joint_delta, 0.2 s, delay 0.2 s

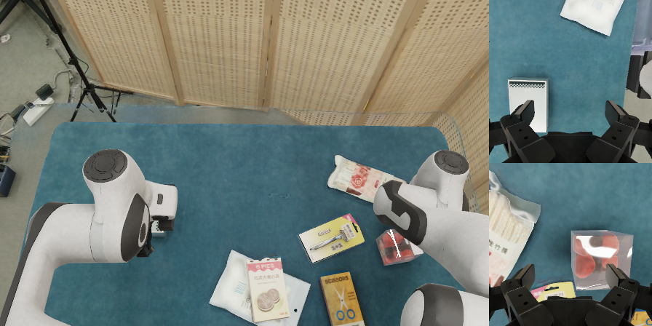R joints -7 1 -13 -144 -7 143 19, 424 -419 137, -6 -7 -100, -98 -19 7, 85. L joints 1 -40 0 -154 -1 113 44, 328 249 300, -2 -2 -100, -100 -3 2, 85. Camera 67 34 1179, 45 0 -89, 2 -100 1

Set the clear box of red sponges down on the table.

R495496496481501506492500
